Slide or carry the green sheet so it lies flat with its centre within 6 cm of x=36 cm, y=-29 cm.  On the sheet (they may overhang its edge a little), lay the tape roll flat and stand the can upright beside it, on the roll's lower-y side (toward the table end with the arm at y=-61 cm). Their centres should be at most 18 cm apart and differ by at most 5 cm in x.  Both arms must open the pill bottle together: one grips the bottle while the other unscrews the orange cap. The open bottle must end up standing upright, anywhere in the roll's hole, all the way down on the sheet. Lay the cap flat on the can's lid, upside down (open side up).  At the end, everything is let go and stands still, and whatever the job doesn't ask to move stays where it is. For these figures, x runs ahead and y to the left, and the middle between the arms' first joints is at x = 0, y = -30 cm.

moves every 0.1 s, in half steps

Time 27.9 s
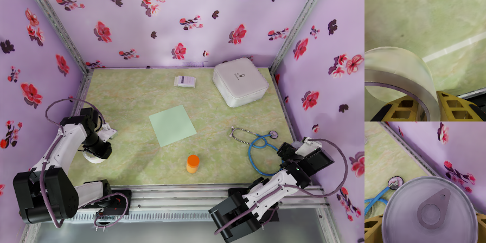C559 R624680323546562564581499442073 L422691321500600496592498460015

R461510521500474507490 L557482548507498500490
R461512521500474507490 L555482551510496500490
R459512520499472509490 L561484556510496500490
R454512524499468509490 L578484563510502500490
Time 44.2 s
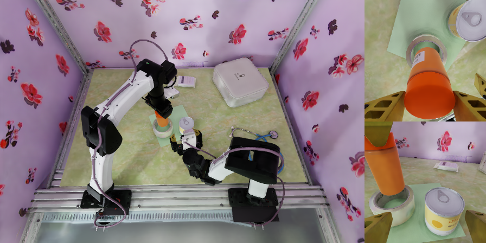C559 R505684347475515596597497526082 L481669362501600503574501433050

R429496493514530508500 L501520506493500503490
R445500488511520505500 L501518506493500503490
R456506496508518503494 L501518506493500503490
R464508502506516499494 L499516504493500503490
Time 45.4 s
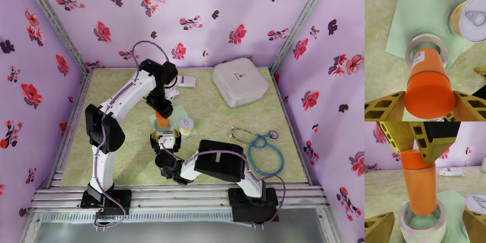C559 R485683348488505599599505512076 L481671362500600500574500433050

R476524495499504487500
R480526493500504486500
R486528492499502484500
R491528491497502483500
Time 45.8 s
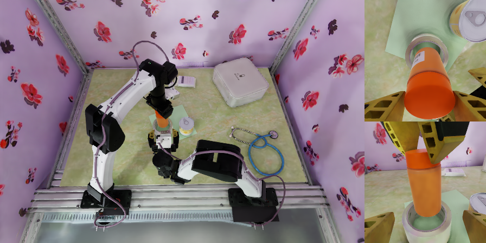C559 R483683349489505599599505511076 L481671362500600500574500433050

R493524490499502484500
R493524490499502484500
R491522491499502487500
R493520493499500487500
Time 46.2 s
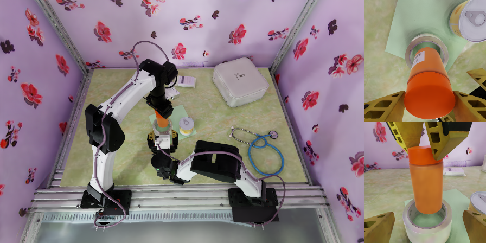C559 R482685348490505599599503510076 L481671362500600500574500433050

R498516496498500489500
R501508498500500493500
R500504500
hold
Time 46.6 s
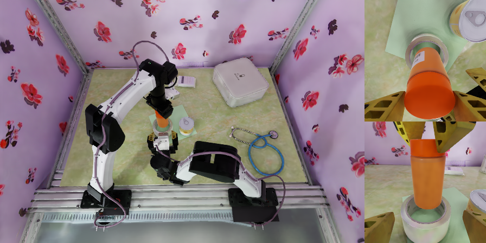C559 R483687348490506599599497510076 L481671362500600500574500433050

hold
R500494500
R498494499
R500494500
R500494500
R500494500
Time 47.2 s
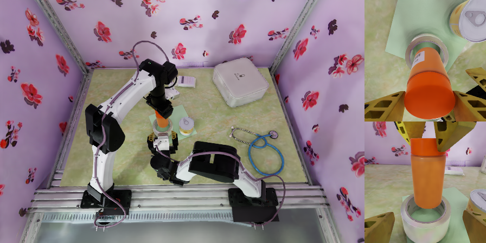C559 R483687348490506599599498510076 L481671362500600500574500433050

hold
hold
hold
hold
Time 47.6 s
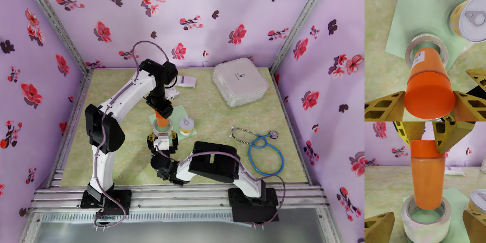C559 R482686348490506599599499510076 L481671362500600500574500433050

hold
L498508499
L498514499
R499502509 L497534498
R497504518503500500500 L498548503
R493508537506500502500 L501552508505500496490
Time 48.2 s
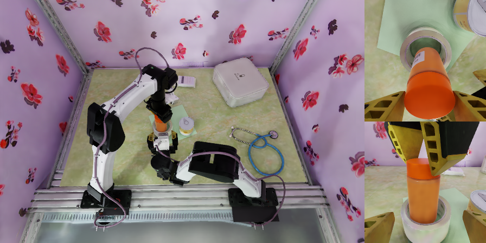C559 R482686348490505599599499510076 L479679360496600494574499433050

R487510550509500501500 L506540516512500494490
R489510553509500501500 L507522517512500494490
R491504550507498500500 L507508517513500492490
R488500541506496502500 L506498516513500492490
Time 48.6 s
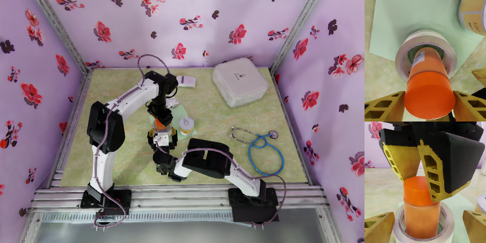C559 R482688354492502600600498508076 L479685360496600494574499433050

R487502535506494502500 L505496513512500494490
R488506531504494501500 L505496513512500494490
R489510529503494500500 L507498515512500494490
R490506525 L505500513511500495490
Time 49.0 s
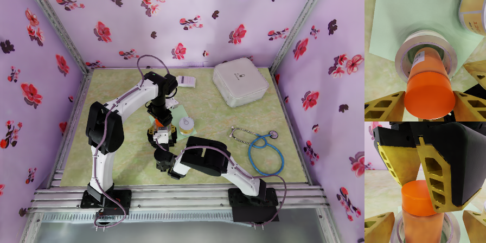C559 R481689358492500600600499508076 L479686360496600495574499433050

R490506525 L506498516509500494490
R491510526 L505498513509500494490
R491512526 L505498513509500494490
R495512521 L505498513509500494490
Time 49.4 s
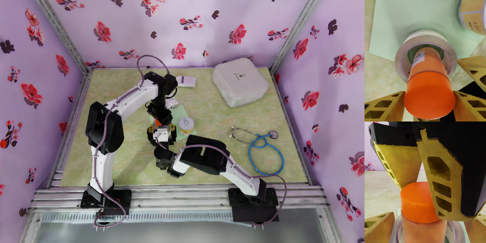C559 R481689360491500600600499509076 L479686360497600495574499433050

R494508515 L505498513509500494490
R494506513 L505498513508500496490
R494506513 L505498513508500496490
R494506513 L505498513507500497490
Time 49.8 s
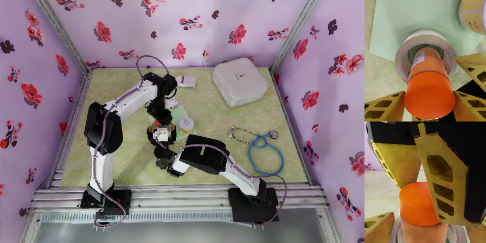C559 R480690360491500600600499509076 L479686360497600496574499433050

R496506509 L505498513507500497490
R498502506 L505498513505500496490
L505498511
L505498511
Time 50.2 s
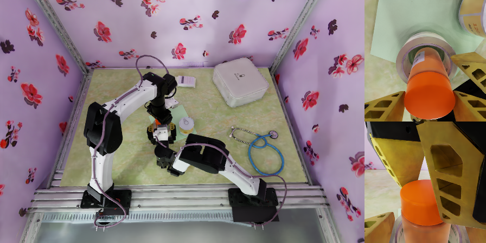C559 R480690361489500599599499511076 L479686361499600498574499433050

L504498508
L498500496
L494500488495500504490
L494500488495500504490
R505500506500502500492 L496500492495500504490
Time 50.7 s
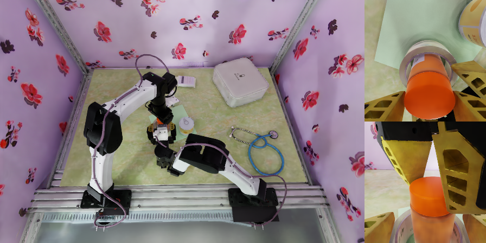C559 R480690361489500599599499511074 L480686363501600501574500433050

R509500511500502500492 L498500499495500504490
R509500511500500500460
R505502506500500500460
R500502500500498500460
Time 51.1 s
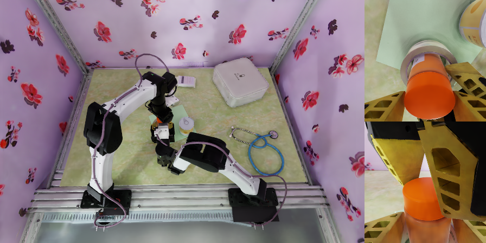C559 R481690363490499600600499510052 L480685363501600501574500433050

R500504497500498500460 L501502496495500504490
R500504497500498500460 L501502496
R500504497 L499504494
R498504496 L499504494496456502490
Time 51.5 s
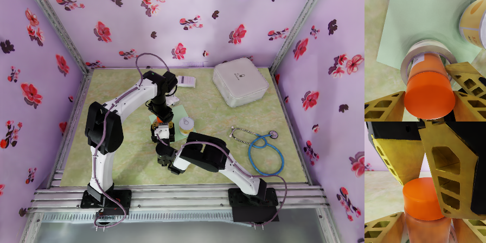C559 R481690364490499600600499510052 L480685364500600501575500434050

R499504494 L497504493496414502490
R499506494 L499504494497374500490
R501506496 L500504493497352500490
R502506497 L499506494497344500490
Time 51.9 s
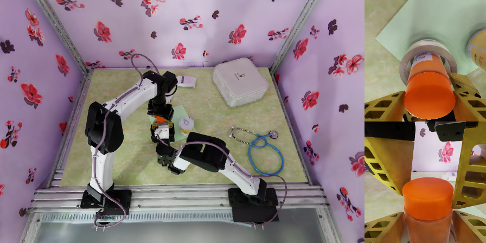C559 R481690364490499599599500510052 L480685363499600500598501479050

R504506498 L501506496498340499490
R504506498 L499506494497340500490
R504506498 L499506494497340500490
R503504500 L499500494497382500490
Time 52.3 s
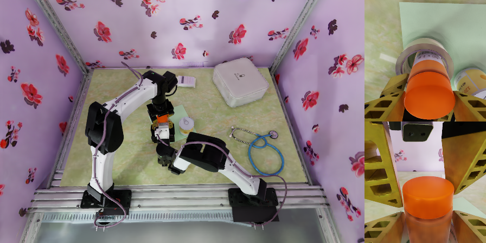C559 R481690363489499599599500511052 L481685363500600500587500549050

R503502500 L499494494497424500490
L496484495497460500490
L497478493497478500490
L497476493499486502490
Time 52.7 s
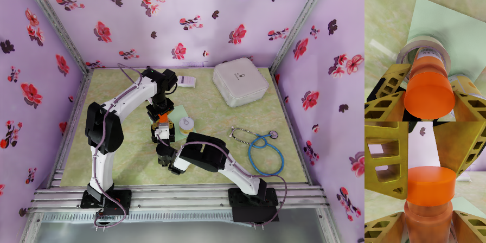C559 R481691363489499599599500511052 L481681363500600500575499567050

L496480495498490503490
L494490491495492504490
L492494484492494504490
L488498482491496506490
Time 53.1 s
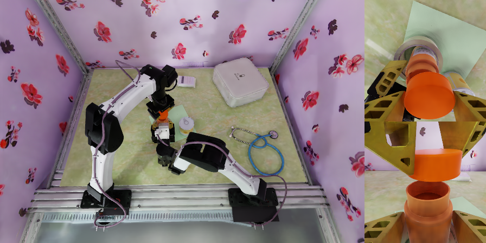C559 R481691363489499599599500511052 L482677364502600503573497568050

L488496482491496506490
L490494483491496506490
L490500486491496506490
L490508483491496506490
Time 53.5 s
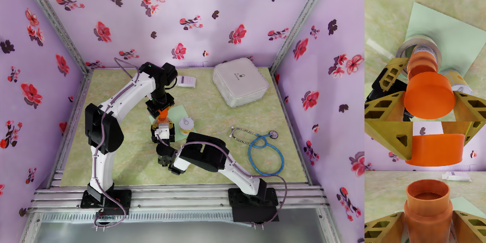C559 R481691363489499599599499511052 L482675364502600503573496568050

L490512483491496506490
L490514483491496506490
L490514483491496506490
L492514484491496506490
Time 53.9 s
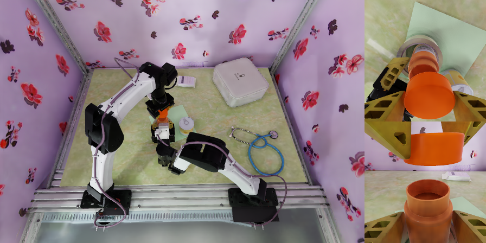C559 R481691363489499599599499511052 L482675364502600502573497568050

L490514486491496506490
L493512490494496505490
L496510492495498504490
L496506495
